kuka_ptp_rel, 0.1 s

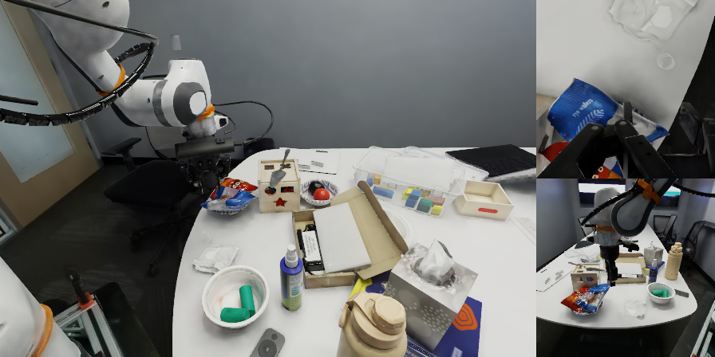R joints 13 7 17 -135 -5 140 -27, 437 250 175, -2 -3 -100, -87 49 0, 49. Camera 134 -337 602, 57 63 -54, 72 -69 -5

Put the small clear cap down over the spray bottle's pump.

PTP_REL {A1 0.33, A2 0.71, A3 0.04, A4 -1.46, A5 -0.60, A6 2.11, A7 0.35}
GRIP(48.1)
